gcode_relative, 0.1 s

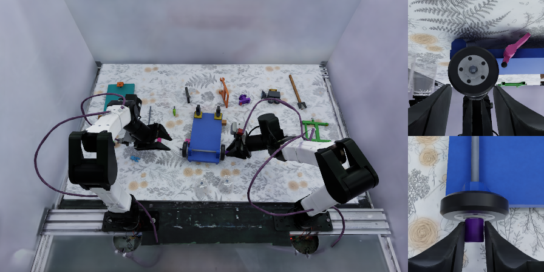R 245 -52 67, 8 91 -41, 100 -10 -1, 17. L 268 186 86, -3 -45 -89, 99 -11 2, 38. Camera -194 36 937, 50 1 -86, 0 -100 -1

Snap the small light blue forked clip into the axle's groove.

T1 G91 G1 X-0.4 Y0.1 Z0.0 A0.0 B0.0 C0.0 S0.0
T2 G91 G1 X-0.3 Y14.7 Z-1.8 A1.2 B-0.4 C-1.4 S38.0
